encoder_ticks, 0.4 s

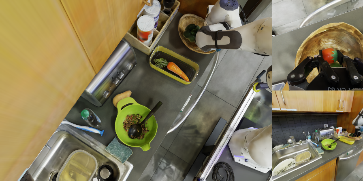R joints -31 16 -7 -134 7 152 -25, 412 -325 42, 3 0 -100, 33 94 1, 42. Camera 407 307 1194, 13 -21 -97, -85 -53 0
1693,2230,1969,525,2126,3776,1758,42

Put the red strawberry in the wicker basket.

1693,2231,1970,525,2126,3777,1758,56
